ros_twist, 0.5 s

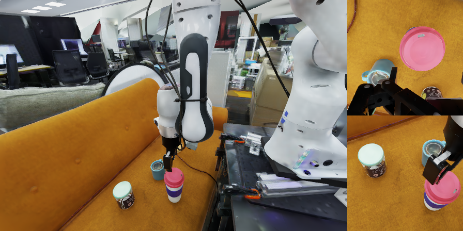R 408 17 266, 2 -2 -100, -1 100 -2, 89. Camera 279 424 732, 24 -85 -48, -97 -25 -4

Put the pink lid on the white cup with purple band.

twist: {linear: {x: 0.000, y: 0.000, z: -0.001}, angular: {x: 0.00, y: 0.00, z: 0.00}}
gripper: {position: 0.089}
